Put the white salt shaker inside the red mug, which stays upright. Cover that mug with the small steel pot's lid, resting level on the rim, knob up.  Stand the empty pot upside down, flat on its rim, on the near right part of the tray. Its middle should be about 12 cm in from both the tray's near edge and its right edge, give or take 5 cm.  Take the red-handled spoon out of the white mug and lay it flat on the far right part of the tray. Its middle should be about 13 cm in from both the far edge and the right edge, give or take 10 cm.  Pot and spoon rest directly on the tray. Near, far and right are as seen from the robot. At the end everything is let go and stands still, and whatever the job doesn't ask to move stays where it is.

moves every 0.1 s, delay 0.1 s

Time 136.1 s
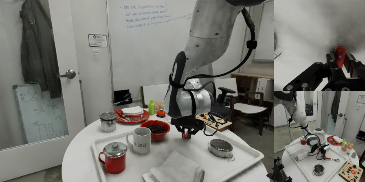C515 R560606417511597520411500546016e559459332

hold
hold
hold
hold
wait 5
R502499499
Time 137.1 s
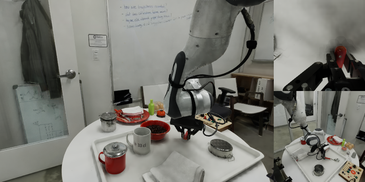C515 R559606417511597520411500546016e559459332

R502499500
R502499500
R502499500
R502499500500500500540
R502499500500500500540
R502499499500500500540
R501498499500500500540
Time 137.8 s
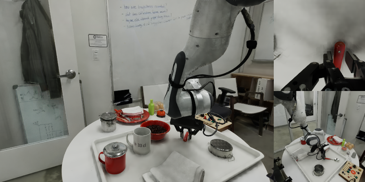C515 R560606417511597520411500547036e559459332

R500488497500500500540
R498477495499500500539
R496461493499500500530
R495447490499500501521
R495437488498500501511
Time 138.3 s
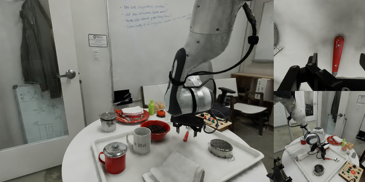C515 R560599418511597523411500546082e559454329

R496431485497500501500
R498437485496501501500
R499446484496501501500
R499466485496501501500
R500482487497500501500
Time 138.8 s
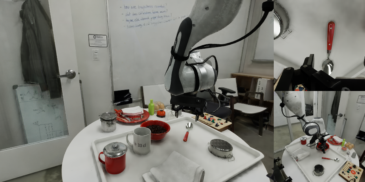C515 R558578416511597523411499546084e560440321

R500494490497500501500
R501499493
R499499496
R498498497
R497498498
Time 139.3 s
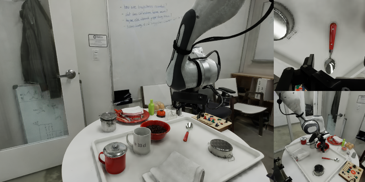C515 R559577414511597521411500546084e561436320

R497498498
R498498499
hold
hold
hold
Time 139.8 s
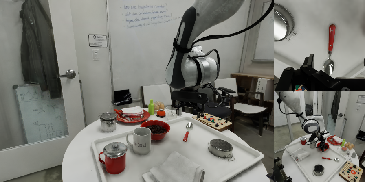C515 R558576414510597520411500546084e561436319

hold
hold
hold
hold
hold
hold
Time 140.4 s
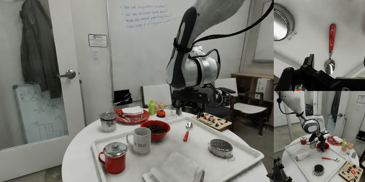C515 R559576414510597520411500547084e561436320

hold
hold
hold
hold
hold
hold
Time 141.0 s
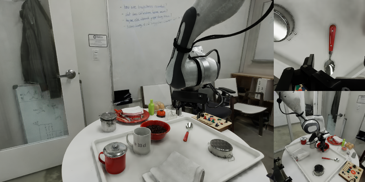C515 R559576414510597520411500547084e561436320

hold
hold
hold
hold
hold
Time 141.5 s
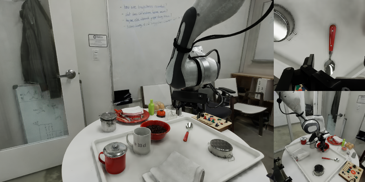C515 R559576414510597520411500547084e561436320

hold
hold
hold
hold
hold
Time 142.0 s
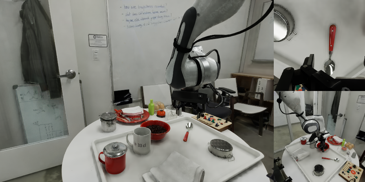C515 R559576414510597520411500547084e561436320

done
